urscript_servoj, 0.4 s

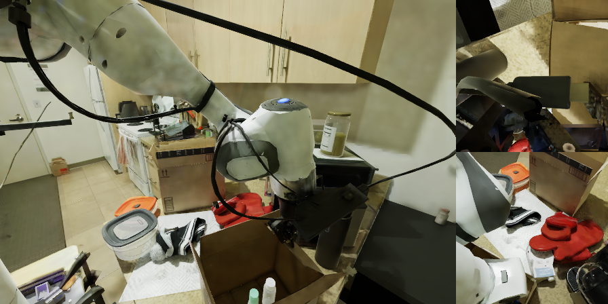R joints -4 19 -28 -120 26 151 -118, 559 -329 247, 28 -8 -96, -89 35 -29, 52. Camera 187 -458 611, 65 67 -36, 72 -70 0
servoj([-0.0621, 0.3236, -0.4864, -2.0946, 0.4536, 2.6295, -2.0576])
rq_move(103)

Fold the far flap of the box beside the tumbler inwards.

servoj([-0.0613, 0.3314, -0.4674, -2.1470, 0.4903, 2.7084, -2.0961])
rq_move(105)
